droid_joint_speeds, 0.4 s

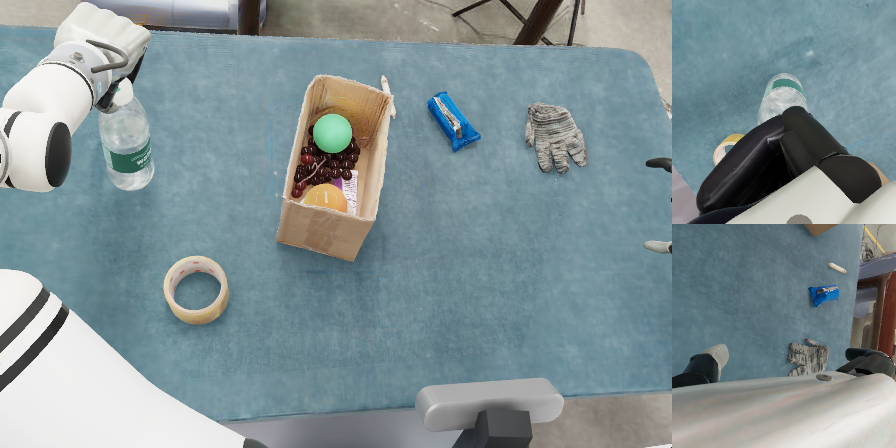R joints 7 -69 3 -84 -90 89 -4, 358 -376 219, 51 41 -76, 78 15 61, 105, tips -7 72 139, -18 162 146, -16 82 75, -38 83 72, -49 78 67. L joints -65 -38 1 -99 45 24 20, 483 338 269, 1 2 -100, 91 -42 0, 31, tips 3 89 119, 29 116 146, 25 75 72, 42 70 77, 58 68 66. Camera 9 204 880, 43 -17 -89, -7 -99 15

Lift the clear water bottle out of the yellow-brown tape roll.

[0.00, 0.00, 0.00, 0.00, 0.00, 0.00, 0.00, 0.00, 0.000, 0.000, 0.000, 0.000, 0.000, 0.000, 0.000, 0.000, 0.000, 0.000, 0.000, 0.000, 0.000, 0.000, 0.000, -0.14, -0.33, 0.15, 0.36, -0.35, 0.00, 0.06, 1.00, 0.000, 0.000, 0.000, 0.000, 0.000, 0.000, 0.000, 0.000, 0.000, 0.000, 0.000, 0.000, 0.000, 0.000, 0.000]
